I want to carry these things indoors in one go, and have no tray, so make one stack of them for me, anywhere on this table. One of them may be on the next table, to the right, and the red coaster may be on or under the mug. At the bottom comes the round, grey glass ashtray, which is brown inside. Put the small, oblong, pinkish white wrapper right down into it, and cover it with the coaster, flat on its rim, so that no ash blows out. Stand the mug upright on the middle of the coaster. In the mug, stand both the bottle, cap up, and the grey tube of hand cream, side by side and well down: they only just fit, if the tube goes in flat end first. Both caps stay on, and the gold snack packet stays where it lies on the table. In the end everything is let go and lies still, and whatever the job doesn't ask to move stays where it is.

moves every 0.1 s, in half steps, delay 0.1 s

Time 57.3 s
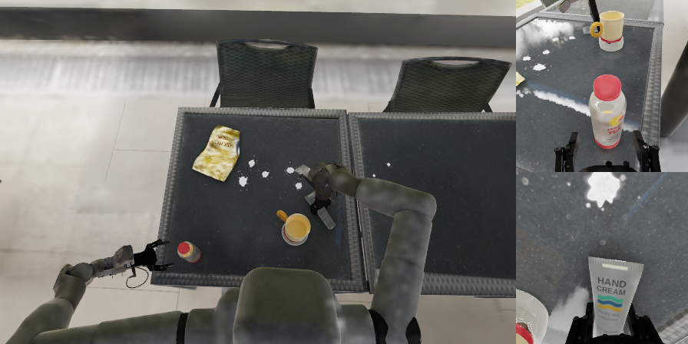C568 R564806335511598482585500552041e599690303 L426775289587543526529501404070e384683225

L501504494
L502502496
hold
hold
R500500500500500500530
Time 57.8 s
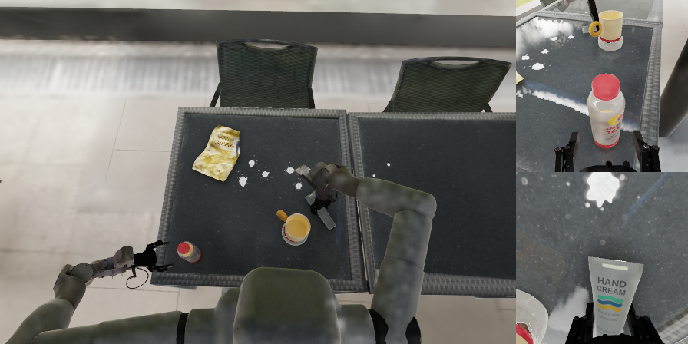C568 R564806335511598482586500552041e599690303 L426775289587543526528501404070e384683225

R500500500500500500530
R500500500500500500526
R500502500500500500509
hold
hold
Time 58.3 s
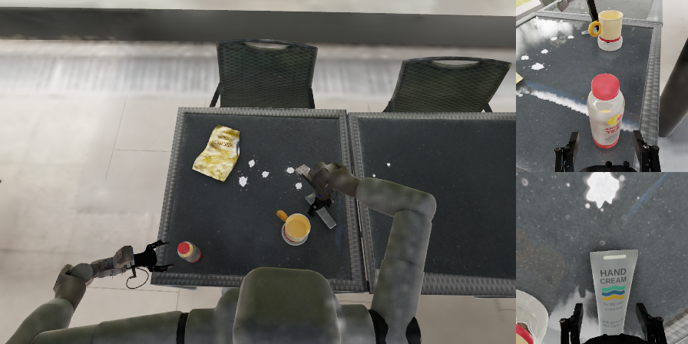C568 R564806335511598482586500552069e599689303 L426776289587543526528500404070e384683225

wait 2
R498476502
R495450509
R494436515
R494436517
R497460510
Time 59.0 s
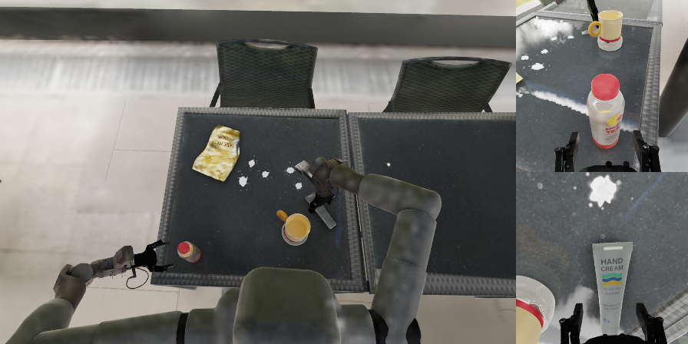C568 R563796336511598482586500552069e599684303 L426776289587543526528500404070e384683225

R499486506
hold
hold
hold
R502496496500484500485 L525508505
R506492495500468500485 L547514511
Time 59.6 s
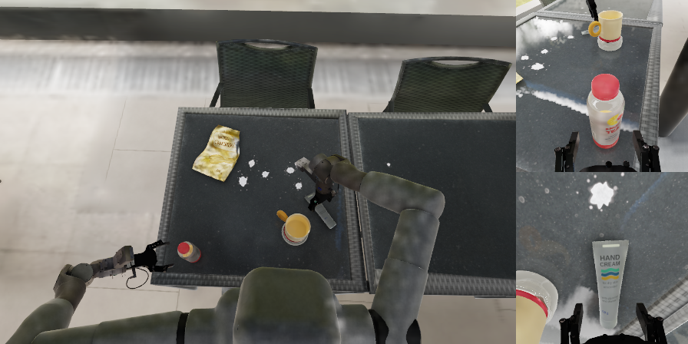C568 R563794337512598483584499554067e600682303 L426776289586543526528501404070e384683226

R499494494500480500489 L539508508
R497496492500480500500e492478503 L533506507
R501494494500470500500e490472503 L533510511
R504492496500476498500 L531508507
R502494498500482500500 L525508505
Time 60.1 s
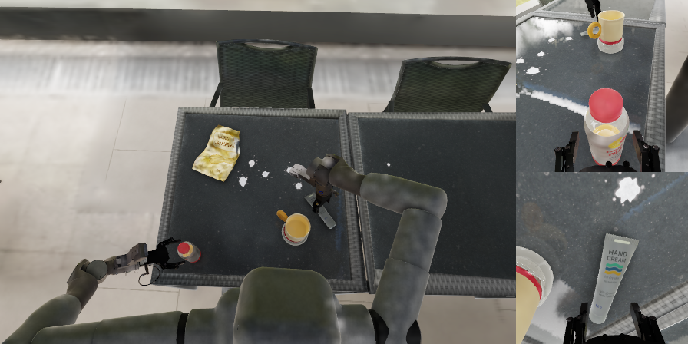C568 R564793336516598486568499573055e600679303 L436778292587543526528501404070e384684228

R502496498500482500500 L523508506
R502496496500484500500e492480501 L523506506
R502496498500486500500e490480501 L517504504
R502494500502488498500 L514504502
R500496500502492500500 L508504501
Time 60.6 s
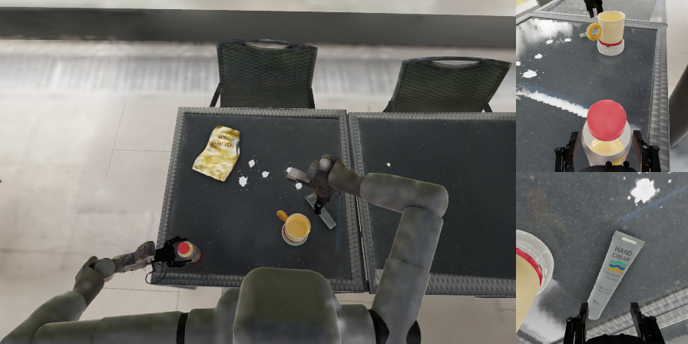C568 R564792335518598488558499581055e599676303 L440780293587543526528501404070e383685230

R502496496500480500500 L504502500500500498460
R505494493500468498500 L500502500500500498460
R505492493500462498500 L500502500500500500460
R503492494500460500500 L500502500500500500460
R504494496500478500500e510496495 L500502500500500500460
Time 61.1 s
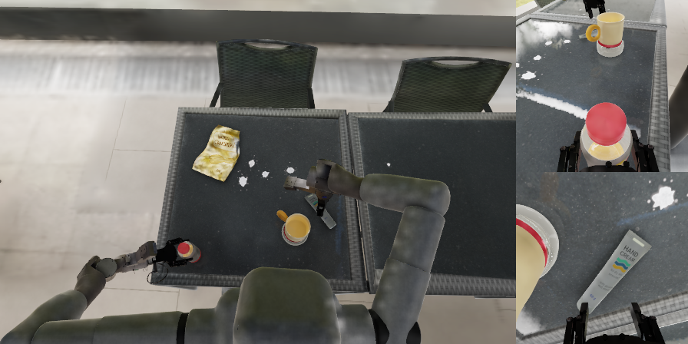C568 R565791334520598495533498594055e598672303 L441780293587542525528501404059e383685231

R502496498500494498500e514508497
hold
hold
hold
hold
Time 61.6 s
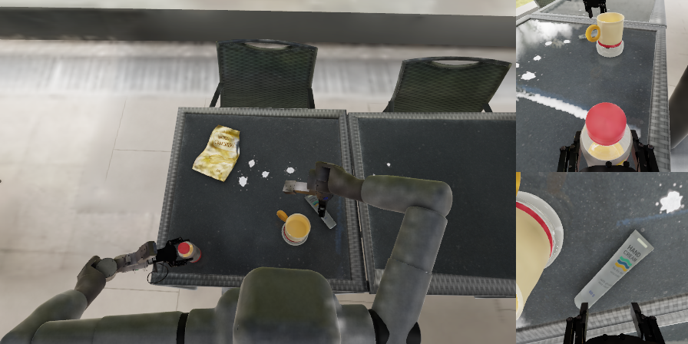C568 R565790334521598495531498595055e599671302 L441780293587542525528501404059e383685230

R502498498500484500500 L512484501498504500490
R506496495502468500500 L524470501498510500490
R507492491502462498500e515490492 L533456505502514500490
R505492491500460498500e521498490 L533452511506512499490
R501496490498462500500 L537458510504512498490
R503496488500462500500 L541462508504512498490
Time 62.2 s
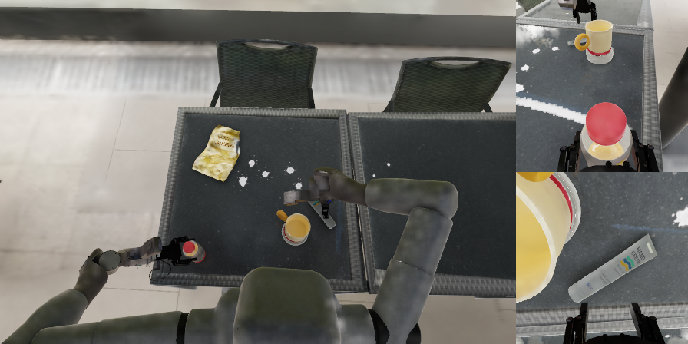C568 R566789333522598502501497600055e601669301 L448773292589543516519499402059e384684228

R507496491500462498500e519494490 L545464509504514500490
R505496491500462498500e525502489 L547466507502514500490
R501498490500464502500 L547466509502514498490
R503498488500462500500 L549468507504514498490
R509498491500462498500e523500487 L549470509504514498490
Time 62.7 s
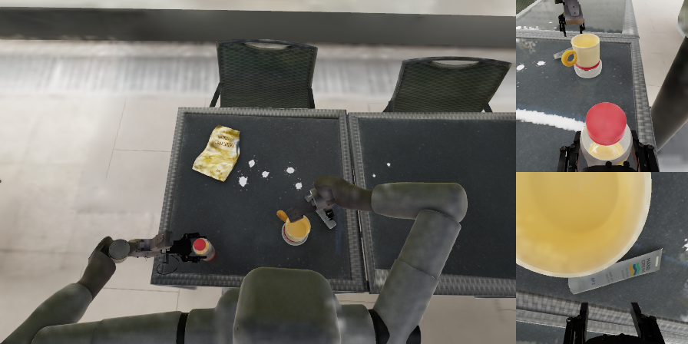C568 R567789331520597512463496593055e605667298 L460766293590543505506499400059e383685230

R507498491500462498500e533510484 L551470507504514498490
R503502488498464500500 L551470507502514500490
R503502488498462500500 L551470505502514500490
R507500491500462498500e528506483 L551472507504514498490
R507500491502462498500e536514480 L551472507504514498490
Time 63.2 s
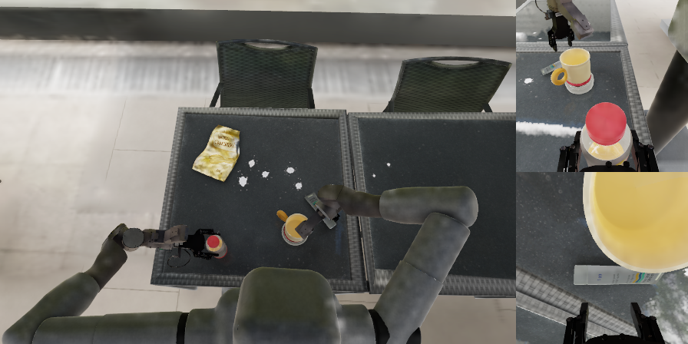C568 R569789330517597518435497576055e609666296 L470761294590543496496499400059e383686234

R503504488500464502500 L551472507502514498490
R505504487498464500500 L551472507502514498490
R507504491500464498500e530512481 L551474507502514498490
R505504491500462498500e540522476 L551474505502514498490
R503506488498464500500 L551474505502514498490
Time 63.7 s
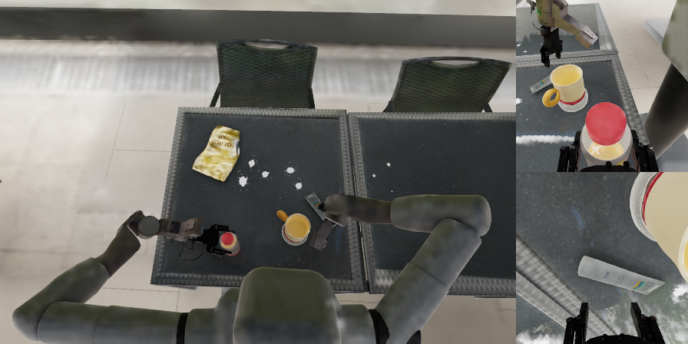C568 R570789328511597523413498548055e616668291 L482756295589543486485499401059e384688244

R503506490500464500500 L551474507502514498490
R505506491500462500500e531516474 L551474507502514500490e510518541
R507506489500462500500e537524470 L551474507502514500490e512520541
R505508489500464500500 L553476504502514498490
R501508490500464500500 L553478504502514498490
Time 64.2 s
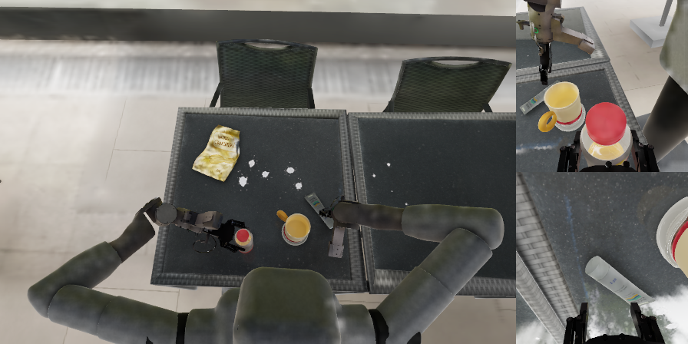C568 R571791326502597526401499515055e623671286 L495751296587543476473499404059e387691255

R505508491500464500500e529522473 L551478507502514498490
R507510489500462500500e533530468 L551476509502514498490
R503512490498464500500 L551478511502514498490
R503510492498464500500 L551478511502514498490
R506506497500480500500e520526478 L531484507502508498490
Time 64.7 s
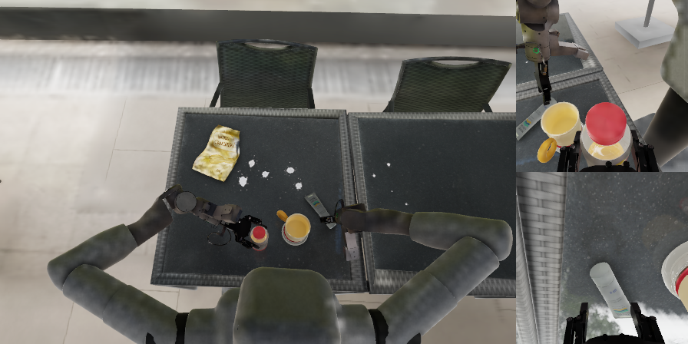C568 R571793324493597525402499479055e628675281 L507748297583543465462499407059e392693268

R508506497500484498500e525534473 L527486507502506498490
R501510494500478500500 L529488509502508498490
R501510494500478502500 L531486509502510498490
R502506498500488500500 L519490508
R504504498500492498500e514528482 L517490506
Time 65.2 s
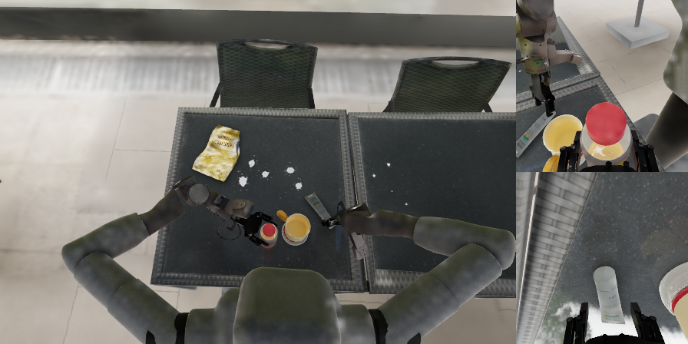C568 R572795323489596524408499461055e632679277 L514746299581543460456499410059e398694276

R502504500500488500500e516534478 L517490506500504498490
R500508498498490502500 L519488506
R500506496498490500500 L517490506502504498490
R500504498500490500500e507520489 L515490506
R500506498500490500500e509524487 L515490506502504500490
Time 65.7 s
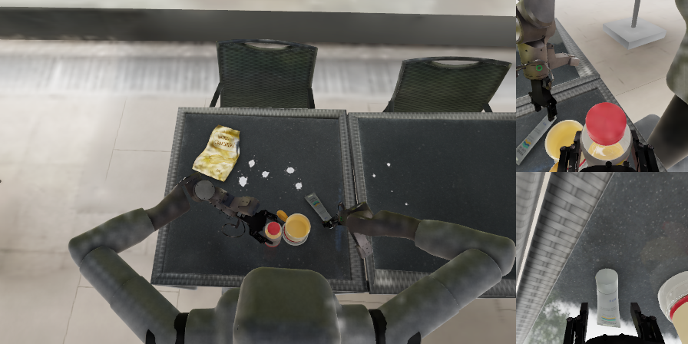C568 R572795323487597523412500452055e634683274 L517745299580542458454499411059e400695279

R500506498498492500500 L515490504
R500504498 L510490503
L504492504
L502492504
L502492502
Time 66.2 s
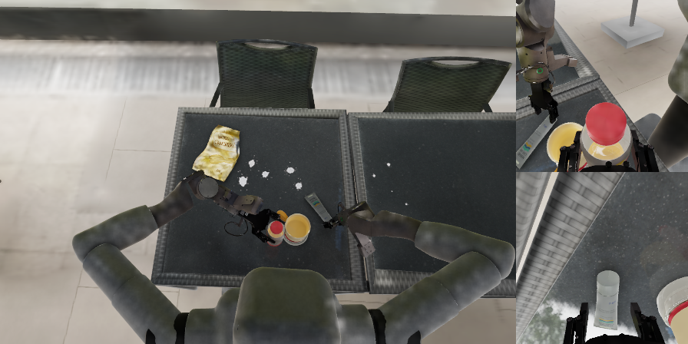C568 R572796323487597522415500448055e634685273 L519745300579543457452499412059e402695281

L502492502
L502492502
L502494502
hold
hold
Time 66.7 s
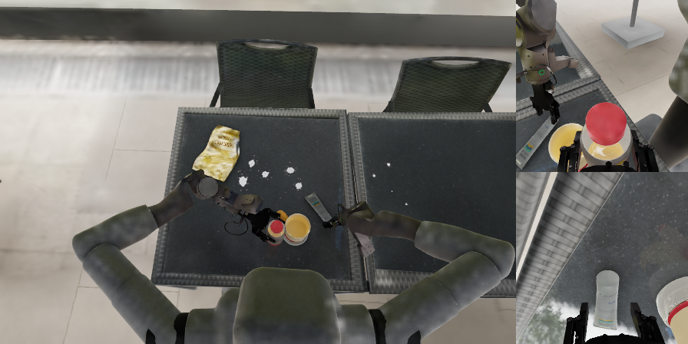C568 R572796323486597522415500448055e634685273 L519744300579543457452500412059e403695283

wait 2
L528500513
L553500528
L560498534
L558498534
L562500536
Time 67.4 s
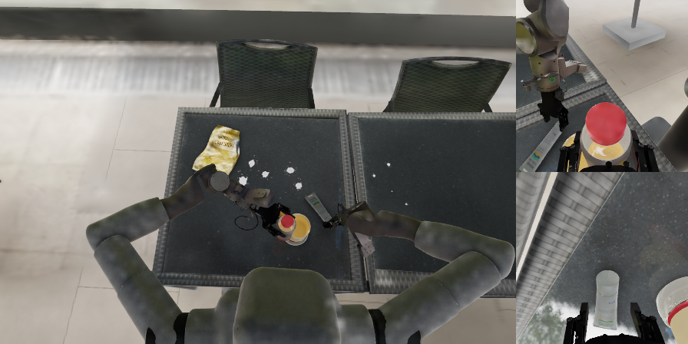C568 R572796323487597522415500448055e634685273 L529744305579543456452500412059e410696288

L558500534
L543514526
L530526519e534526514
L513540511e521530506
L502542502
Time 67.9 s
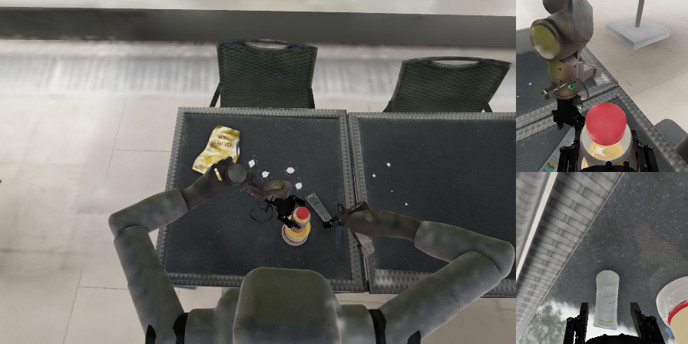C568 R572796323487597522415500448055e634685273 L540746312579543457452501412059e420699295

L496556498
L494564497
L494548497
L496540498
L498538498
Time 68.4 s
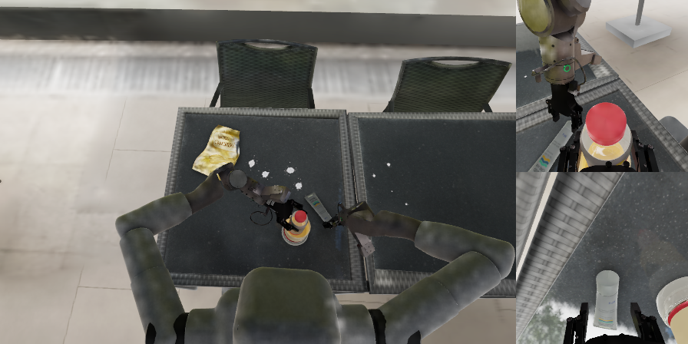C568 R572796323487597522415500448055e634685273 L539757312580542457452501412059e422705295

L496540498
L496532498
L496524498
L496522498
L496520498
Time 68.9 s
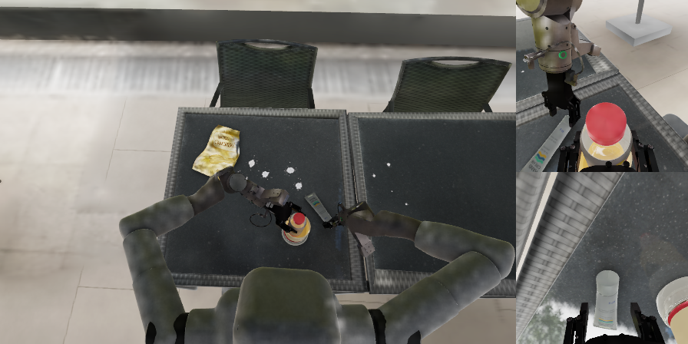C568 R572796323487597522415500448055e634685273 L539764311580542457452500412059e423707294

L496520496
L498516498
L498516498
L498516498
L498514498
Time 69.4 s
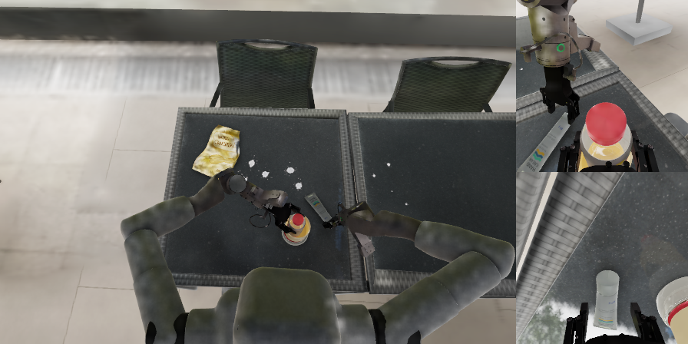C568 R572796323487597522415500448055e634685273 L538767311580542457452500412059e423709294

L498510498
L498506498
L500506498
L498506500
L498506498
L500504498
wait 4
L498502500500502500514
L498502500500502500513
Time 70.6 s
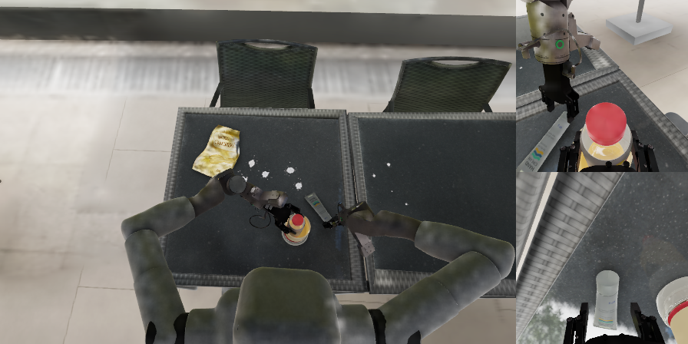C568 R572796323487597522415500448055e634685273 L538768311580542457452500412059e424709294

L500502500500500500510
hold
hold
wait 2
L475496515
L451492527
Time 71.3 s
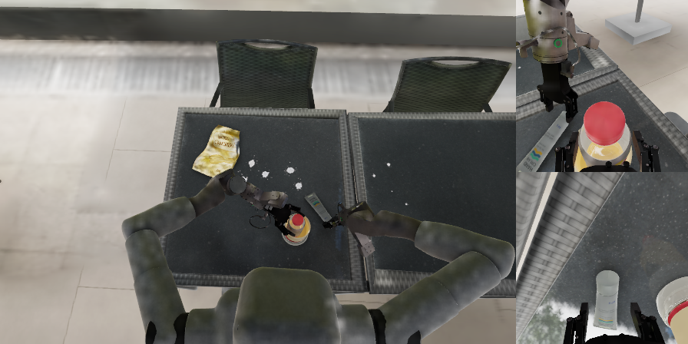C568 R572796323487597522415500448055e634685273 L537768311579542456451500413069e424709294

L444484538
L453478533
L467480526
L476458517
L483434512
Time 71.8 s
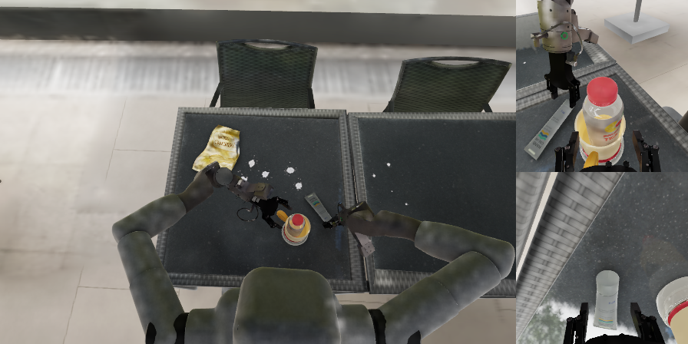C568 R572796323487597522415500448055e634685273 L526764317579543456451500413069e419706292

L491450509
L496480504
hold
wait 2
R498518504
R497532508
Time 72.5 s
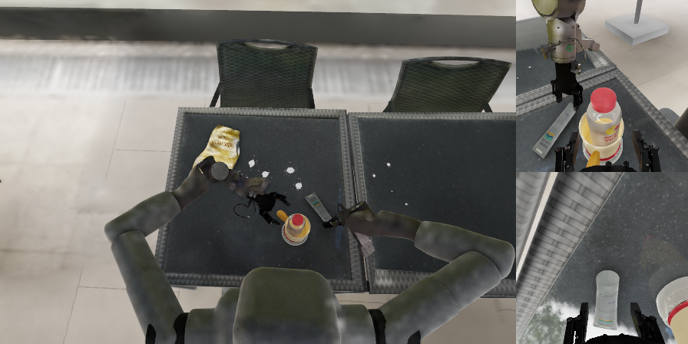C568 R572797323486597522415500448055e634686273 L525757318579543456452500412069e417703292

R497534506500502500500
R498526502e494522505
R500522502e498520502
R498518502
R498516502
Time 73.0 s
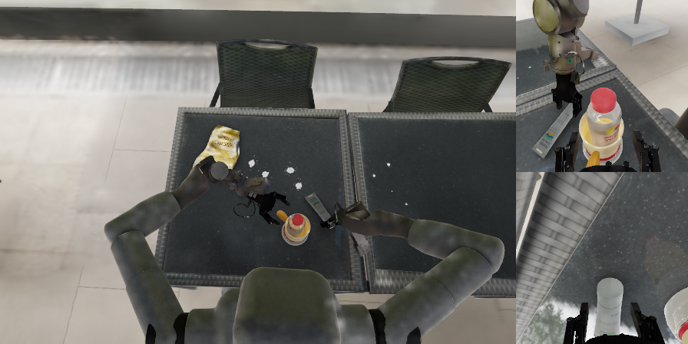C568 R571803325487597522414500448055e632689276 L525757318579542456452500412069e416703292

R496516504
R498516504
R498514502
R498512500
R500506500500500500460
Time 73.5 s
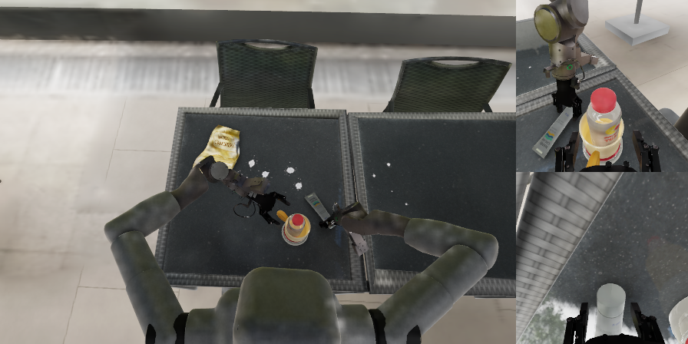C568 R571807326487597522414500448055e631691278 L525757318579542456452500412069e416703292

R500502500500500500460
R500502500500500500460
R500502500500500500466
R500500500500500500466
R502500500500500500466
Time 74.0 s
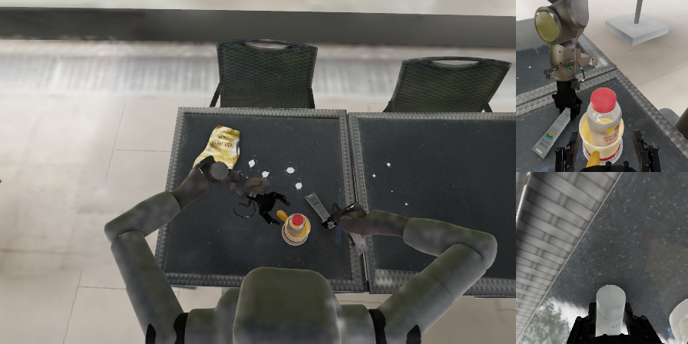C568 R571807326486597522415500448035e630691278 L525757318579542456452500412069e416703292

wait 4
R500484498488512505490 L496500504
R498466496477522511490 L491500509
R496454502475524511490 L489500511
R495452507475524513490 L489498511
R493452507475524513490 L487498511
R493452509477526511490 L487500513e503484506
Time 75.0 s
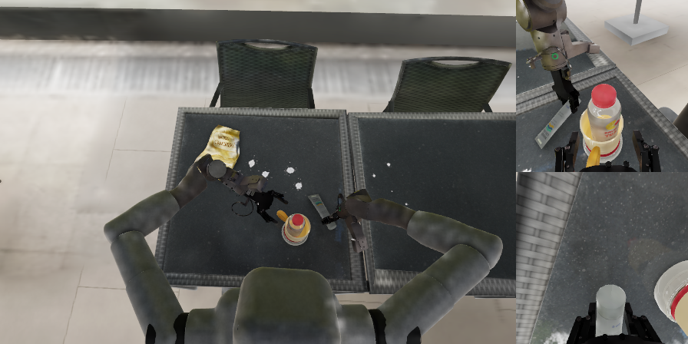C568 R569799323480598503407482467035e631688278 L523757320579542456451500413069e416702292

R493454507477526511490 L487500511e503482508
R490454505475524513490 L487504511
R490454505475524511490 L489502509
R490454505475524511490 L489502509
R490456501475522511490 L489502509
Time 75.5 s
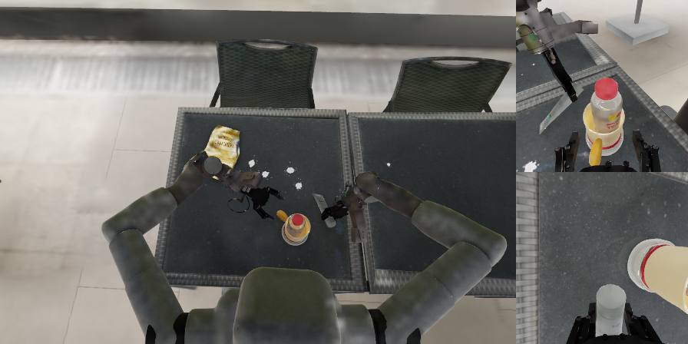C568 R567788322467593485406467497035e630685279 L519756323580542457452500412069e416700293

R492458501475524511490 L489500509
R492458501475524511490 L489500509e505484508
R494458499475524511490 L489500511e505482508
R492458499475524511490 L487504511
R492458499475522511490 L489502509
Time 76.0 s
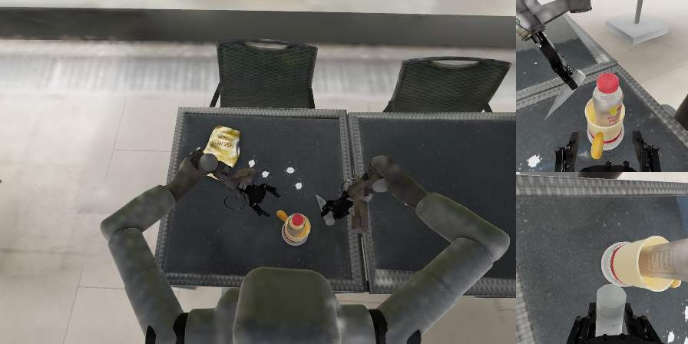C568 R564776321452583472413459527035e628681281 L516756325580542457452501412069e417698293

R492458499475522511490e502498498 L489502509
R490458497475524509490e507506493 L489502509
R485458496473526513490 L489500509e507486507
R487460495473524513490 L491500509e507484507
R491462495473522511490 L487504509
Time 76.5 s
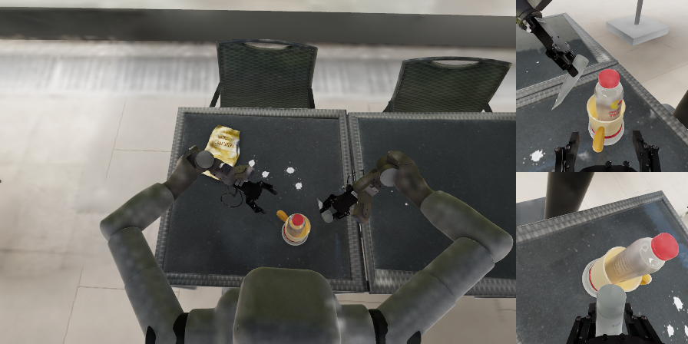C568 R560765319436569465427460556035e629679281 L513755328580542457452501412069e417697294

R487460495475522511490e516516480 L489502507
R487460495475524511490e523524471 L489502509
R483456492473526515490 L489502509
R483460490471524513490 L489502509e509488507
R481460492473524511490 L491500509e509486509
